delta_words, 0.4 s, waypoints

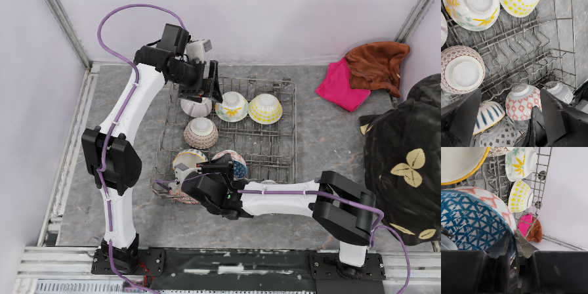R 1 840 420, -8 43 90, 2 -90 43, 6. L -46 754 571, 59 76 29, 79 -47 -38, 73. Camera 978, -2 88 48, 100 2 0

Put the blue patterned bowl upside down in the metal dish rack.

R right 5 up 90 near 5 tipaway 6 ccw 4 tipleft 1 close 6 L right 40 up 50 near 60 tipnear 10 cw 2 tipright 18 open 1
